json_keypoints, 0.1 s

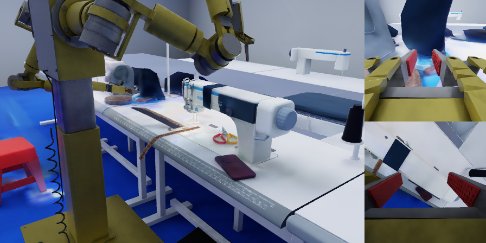R 464 -402 325, 26 -1 -97, 59 -79 16, 83. L 458 413 69, 92 30 -27, 31 -95 0, 32. Camera -337 -1209 476, 55 77 -32, 82 -58 0
{"right": {"points": [433.3, -401.2, 440.9, 434.0, -361.2, 316.6, 494.4, -443.0, 333.3]}, "left": {"points": [348.0, 377.9, 101.6, 465.7, 388.7, 68.5, 449.9, 438.0, 68.7]}}

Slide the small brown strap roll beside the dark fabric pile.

{"right": {"points": [433.2, -401.1, 440.9, 433.8, -361.1, 316.6, 494.3, -442.8, 333.3]}, "left": {"points": [350.2, 377.4, 100.3, 468.2, 387.7, 67.6, 451.9, 438.2, 67.7]}}
